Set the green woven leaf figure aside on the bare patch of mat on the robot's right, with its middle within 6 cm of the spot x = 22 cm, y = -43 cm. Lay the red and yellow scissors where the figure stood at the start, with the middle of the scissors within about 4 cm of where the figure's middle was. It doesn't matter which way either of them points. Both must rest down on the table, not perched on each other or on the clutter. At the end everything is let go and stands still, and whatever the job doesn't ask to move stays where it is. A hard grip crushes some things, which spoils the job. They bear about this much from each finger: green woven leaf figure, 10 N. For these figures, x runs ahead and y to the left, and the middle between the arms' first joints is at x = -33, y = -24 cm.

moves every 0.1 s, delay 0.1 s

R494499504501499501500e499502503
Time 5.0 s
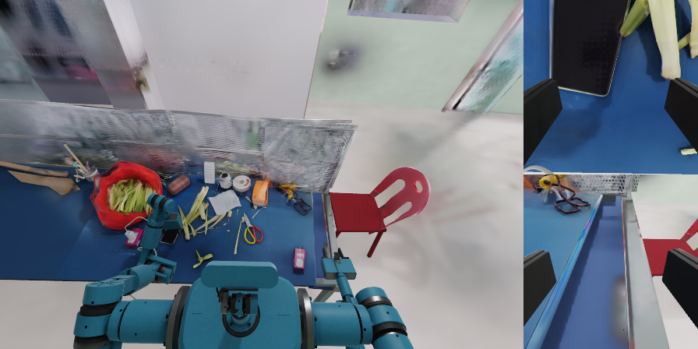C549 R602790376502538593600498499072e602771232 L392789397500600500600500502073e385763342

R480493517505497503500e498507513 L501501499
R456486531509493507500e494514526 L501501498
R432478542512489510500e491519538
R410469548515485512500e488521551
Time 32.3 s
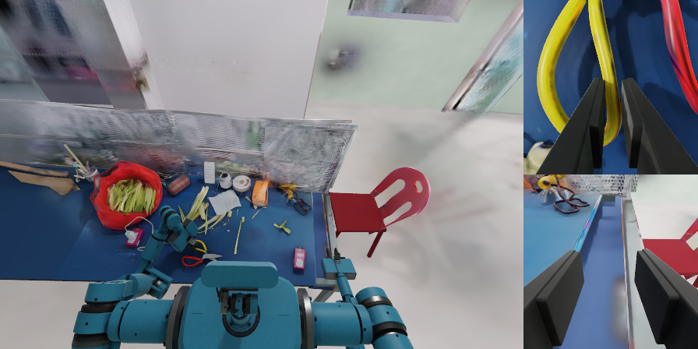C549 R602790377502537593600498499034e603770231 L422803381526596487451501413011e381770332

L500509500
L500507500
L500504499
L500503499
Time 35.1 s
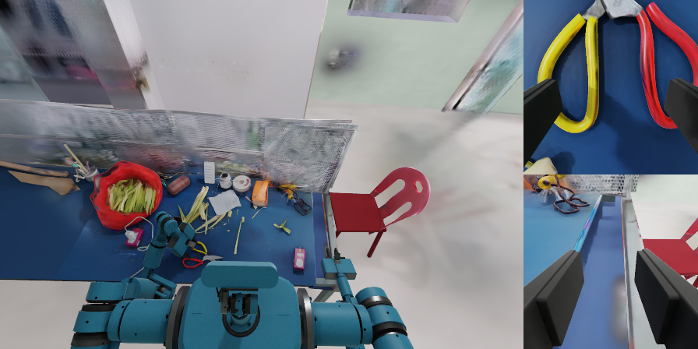C549 R602790377502537593600498499034e603770231 L422801376528596492468501405072e388774325

L500500498500497500500
L500500498500497500500e509502497
L500500497500497500500e509503496
L501500497499497500500
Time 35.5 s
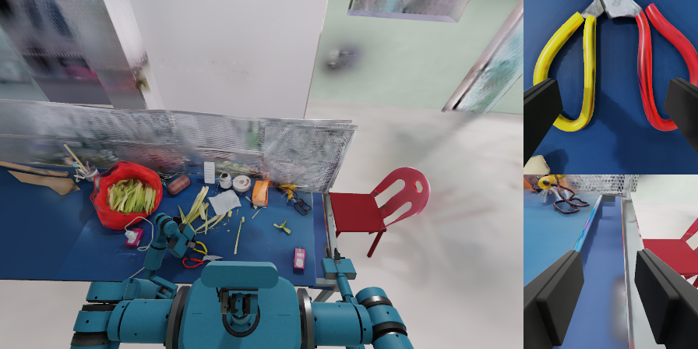C549 R602790377502537593600498499034e603770231 L422801375528596493472501404072e389775324

L500500498
hold
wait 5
L499505499501498500500
L499509498
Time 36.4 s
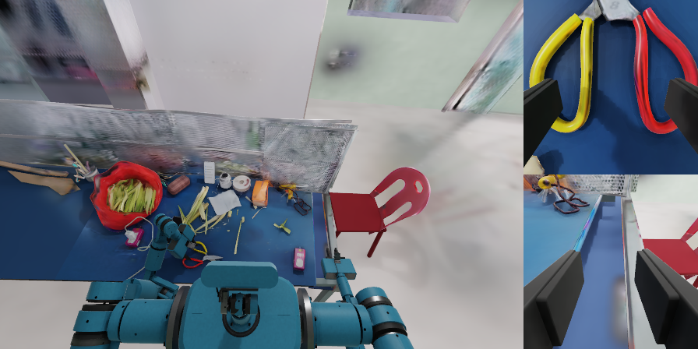C549 R602790377502537593600498499034e603770231 L421802374528596494475501403072e390776323

L499510498
L499510500
L500508500
L500506499e506502495
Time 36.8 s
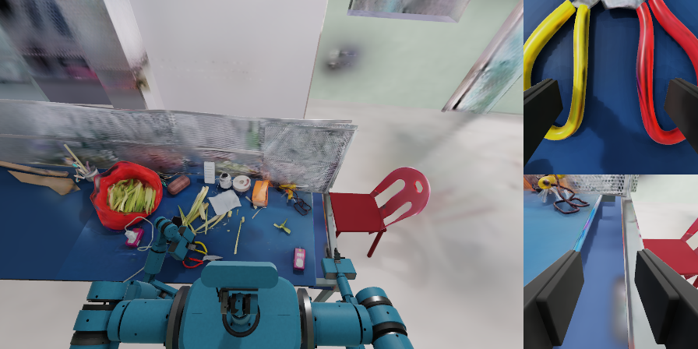C549 R602790377502537593600498499034e603770231 L421805374529596494476501403072e390777320

L500504500e508502496
L501502500
L500501500500499500494
L500500500500499500494
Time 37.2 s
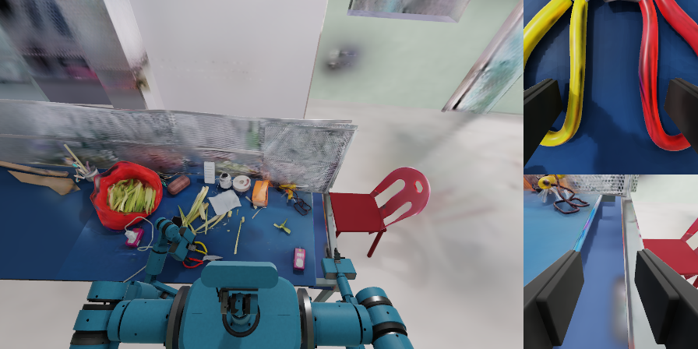C549 R602790377502537593600498499034e603770231 L421807374528596495476502403069e391777319

L500500500500500500489
L500501500500500500489
L500500500500500500489
L500500500500500500489
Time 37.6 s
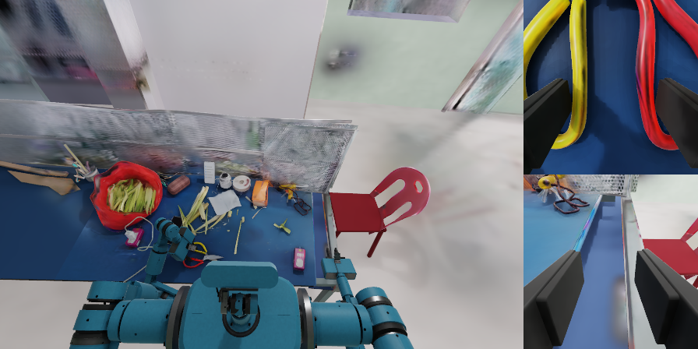C549 R602790377502537593600498499034e603770231 L421807374528596494476501403054e391777319

L500500500500500500489
L500500500500500500489
L500500500500500500489
L500500500500500500489
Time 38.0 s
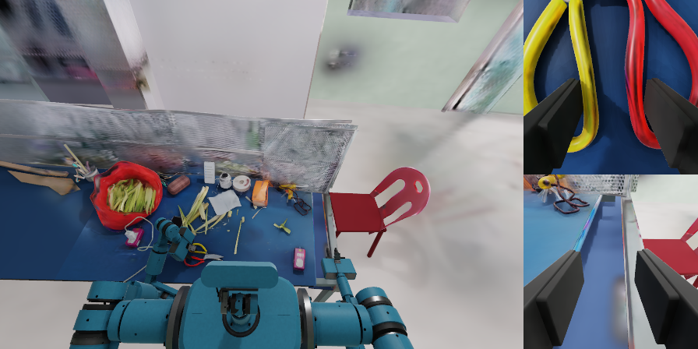C549 R602790377502537593600498499034e603770231 L421807374528596494476501403038e391777319

L500500500500500500489
L500500500500500500489
L500500500500500500489
L500500500500500500489
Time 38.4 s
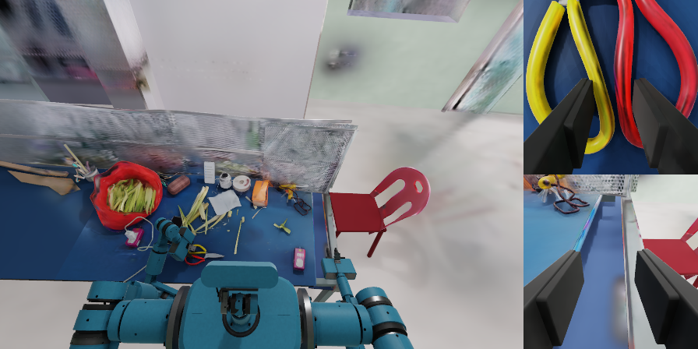C549 R602790377502537593600498499034e603770231 L421807374528596495476501403023e391777319

L500500500500500500489
L500500500500500500490
L500500500500500500494
L500500500500500500494
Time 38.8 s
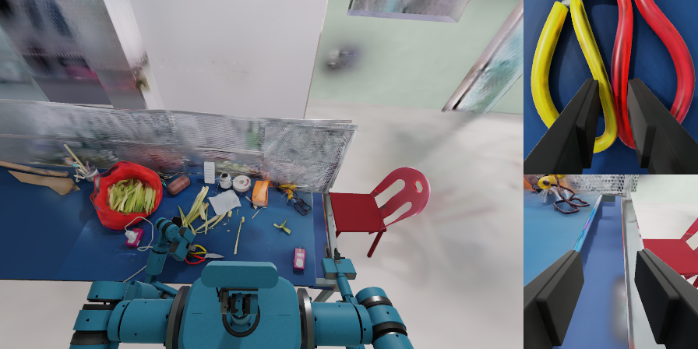C549 R602790377502537593600498499034e603770231 L421807374529596495476502403019e391777319

L500500500500500500516
L500500500500500500517
L500500500500500500508
hold
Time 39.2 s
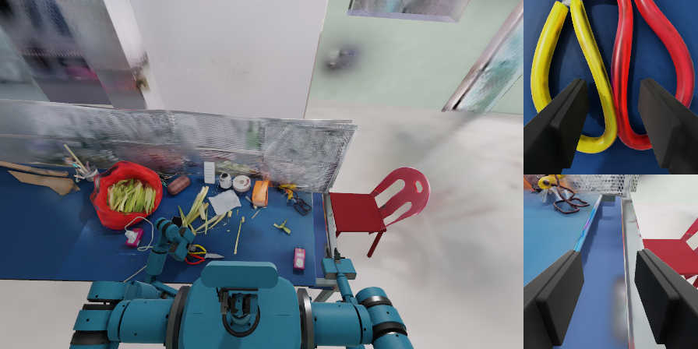C549 R602790377502537593600498499034e603770231 L421807374529596495476502403035e391777319

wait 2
L500498500
L500496500
L500491500
L500487500
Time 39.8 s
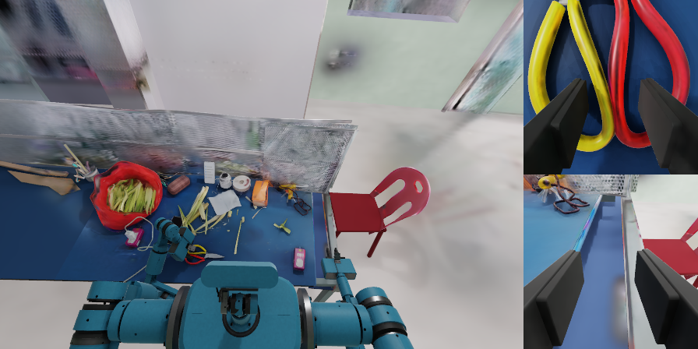C549 R602790377502537593600498499034e603770231 L421804374528596494477501403035e392777320

L500486501
L501492501
L501492501e507498505
L500488500
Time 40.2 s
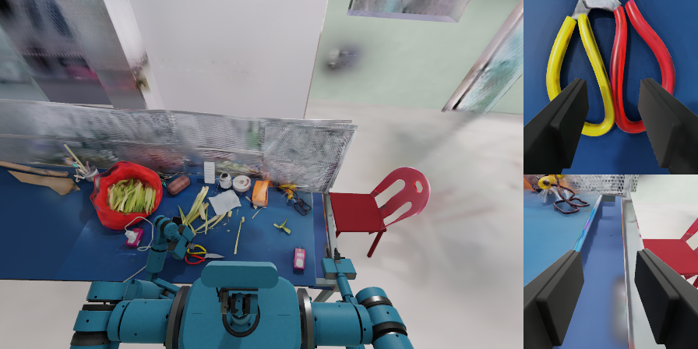C549 R602790377502537593600498499034e603770231 L421801374528596494477501403035e393776322

L501486501
L500486500
L500490500
L501490501
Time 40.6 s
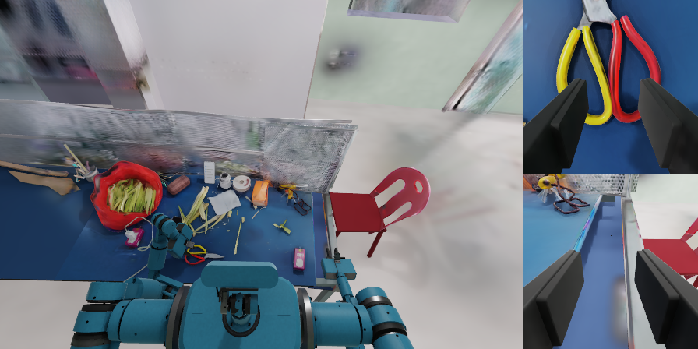C549 R602790377502537593600498499034e603770231 L421795374528596494477501403035e399774326

L501487501
L502487501
L502493501
L502498501
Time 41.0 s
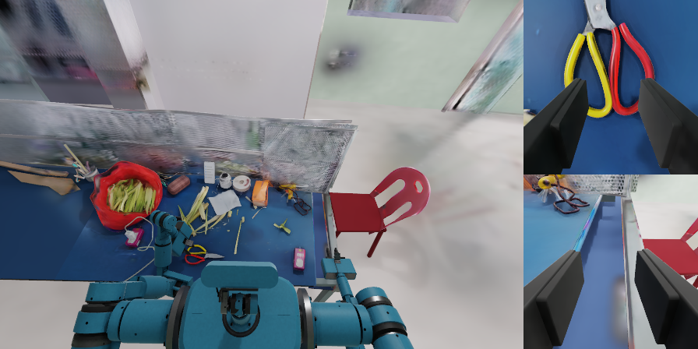C549 R602790377502537593600498499034e603770231 L421791374528596494477501403035e408772328

hold
hold
hold
hold
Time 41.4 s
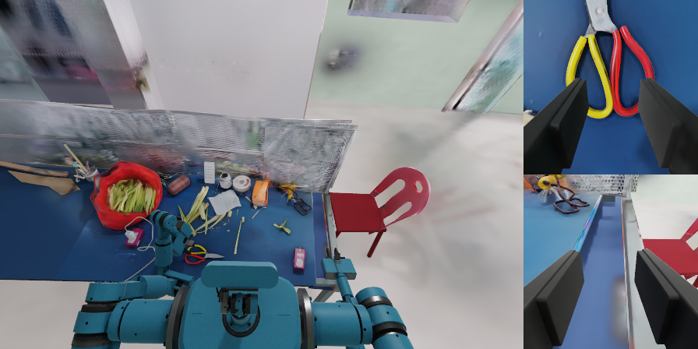C549 R602790377502537593600498499034e603770231 L421791374528596494477501403035e409772328

hold
hold
hold
hold
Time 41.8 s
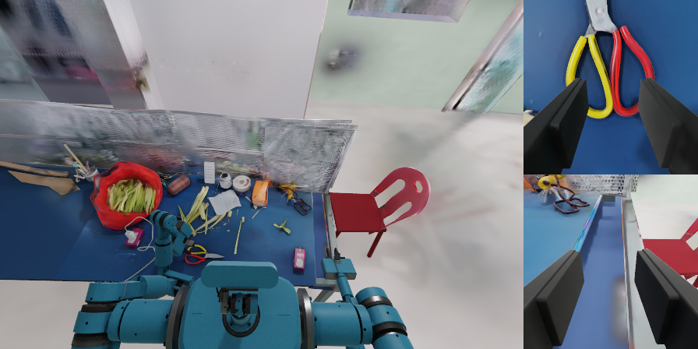C549 R602790377502537593600498499034e603770231 L421791374528596494477501403035e409772328

hold
hold
hold
hold
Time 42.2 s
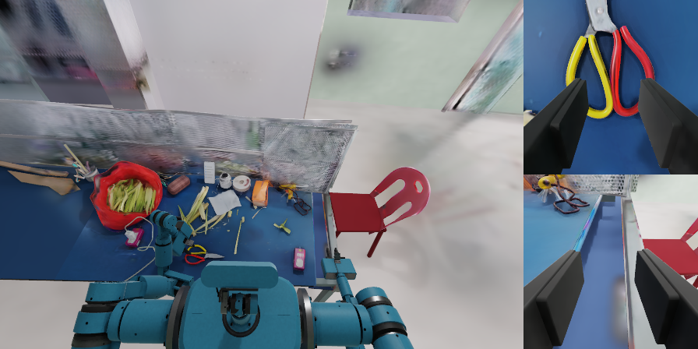C549 R602790377502537593600498499034e603770231 L421791374528596494477501403035e409772328

done
